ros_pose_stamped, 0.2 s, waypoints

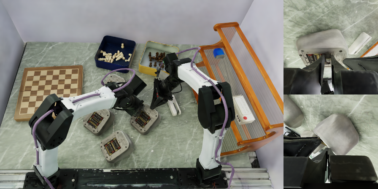R 302 -107 85, -14 55 -82, -2 -83 -55, 0. L 282 -52 72, 32 -26 -91, 65 -64 41, 14. Camera -171 -6 968, 51 -5 -86, -2 -100 5
right_pose: {position: {x: 0.3019, y: -0.1065, z: 0.0851}, orientation: {x: -0.955, y: -0.012, z: 0.070, w: 0.288}}
right_gripper: {position: 0.0000}
left_pose: {position: {x: 0.2815, y: -0.0518, z: 0.0717}, orientation: {x: 0.900, y: 0.382, z: 0.097, w: 0.188}}
left_gripper: {position: 0.0136}

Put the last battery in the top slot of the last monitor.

right_pose: {position: {x: 0.3067, y: -0.1218, z: 0.0599}, orientation: {x: -0.964, y: -0.013, z: 0.066, w: 0.258}}
left_pose: {position: {x: 0.2560, y: -0.0628, z: 0.0603}, orientation: {x: 0.913, y: 0.361, z: 0.053, w: 0.185}}
left_gripper: {position: 0.0000}
